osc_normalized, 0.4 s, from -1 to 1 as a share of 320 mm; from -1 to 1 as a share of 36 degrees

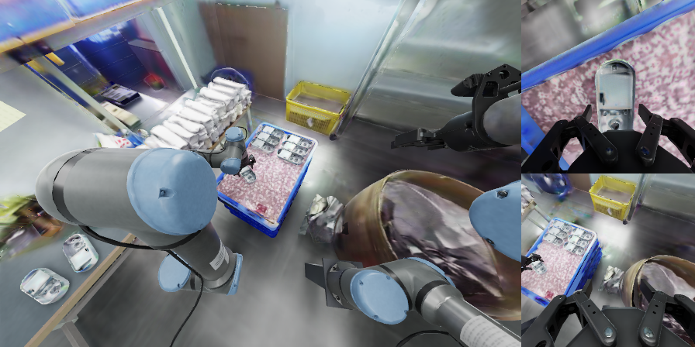R 371 -368 419, 47 0 -88, 0 -100 0, 87. L 491 182 13, 0 0 -100, 67 -74 -1, 88. Camera 66 -1 761, 49 11 -87, 10 -99 -7

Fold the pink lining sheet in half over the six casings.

[0.000, 0.000, 0.000, 0.000, 0.000, 0.000, -0.99, -0.001, 0.000, -0.001, 0.000, 0.000, 0.000, -0.24]
